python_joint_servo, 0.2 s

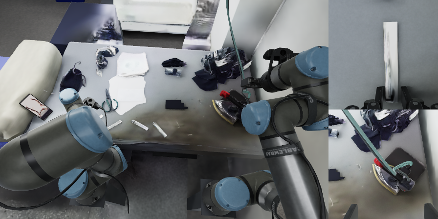R joints -74 -55 -112 -79 83 16, 369 -377 398, 44 -2 -90, -4 -100 1, 88. L joints -52 -83 -148 -39 92 65, 312 388 13, -1 0 -100, -46 -89 0, 28. Camera -90 -33 982, 49 1 -87, 7 -100 2
right.servo_j([-1.289, -0.955, -1.957, -1.383, 1.451, 0.282])
right.gripper.move(0.088)
left.servo_j([-0.915, -1.453, -2.579, -0.682, 1.599, 1.128])
left.gripper.move(0.028)

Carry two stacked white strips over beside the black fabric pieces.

left.servo_j([-0.914, -1.458, -2.582, -0.671, 1.599, 1.129])
